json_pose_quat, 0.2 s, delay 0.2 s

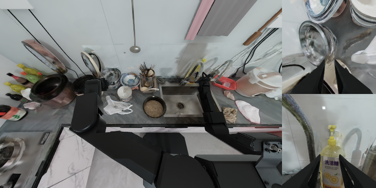R 754 -237 205, 98 -5 18, -5 -100 0, 50. L 640 627 184, 60 -2 -80, -80 -11 -59, 26. Base. Camera 215 315 756, 50 1 -87, 0 -100 -1
{"right": {"position": [0.754, -0.237, 0.205], "rotation": [0.020, 0.641, -0.017, 0.767], "gripper": 0.050}, "left": {"position": [0.640, 0.627, 0.184], "rotation": [0.202, -0.705, 0.636, -0.240], "gripper": 0.026}, "base": [0.000, 0.000, 0.000]}

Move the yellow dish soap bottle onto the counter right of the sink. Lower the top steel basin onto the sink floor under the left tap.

{"right": {"position": [0.769, -0.240, 0.214], "rotation": [0.009, 0.641, -0.005, 0.767], "gripper": 0.049}, "left": {"position": [0.641, 0.626, 0.180], "rotation": [0.201, -0.705, 0.637, -0.237], "gripper": 0.025}}
